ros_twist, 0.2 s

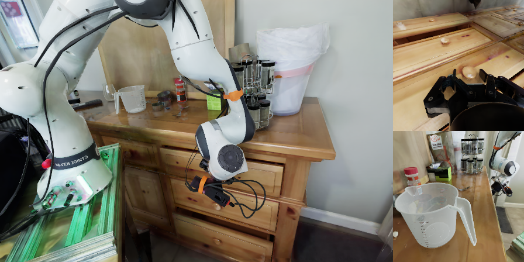R 444 2 -187, 12 69 -71, -65 60 47, 70. Camera 217 -590 350, 25 85 -46, 94 -32 -10

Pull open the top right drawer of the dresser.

twist: {linear: {x: 0.000, y: 0.000, z: 0.000}, angular: {x: 0.00, y: 0.00, z: 0.00}}
gripper: {position: 0.070}
